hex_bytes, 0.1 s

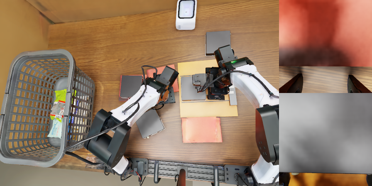R 105 834 199, -32 95 -1, 2 1 100, 87. L -92 844 160, -1 100 7, 99 0 12, 50. Camera 858, -24 95 22, 97 24 0

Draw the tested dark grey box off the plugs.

800800800800800800294800800800800800800839
